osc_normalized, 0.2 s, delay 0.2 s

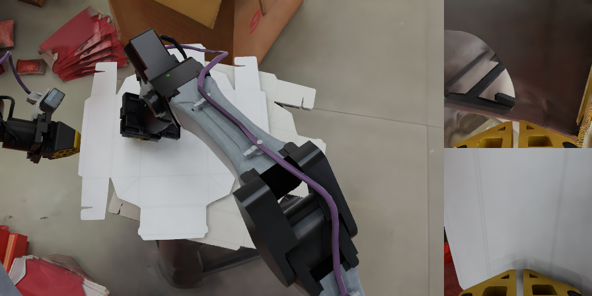R 383 199 10, -6 55 -83, 11 -82 -56, 0. L 367 312 -43, 10 -84 -53, 10 -52 85, 0. Camera 118 7 700, 34 4 -94, 10 -99 0

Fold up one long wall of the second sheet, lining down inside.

[0.000, -0.002, 0.000, 0.000, 0.000, 0.000, 1.00, 0.000, -0.001, -0.001, 0.000, 0.000, 0.000, 1.00]
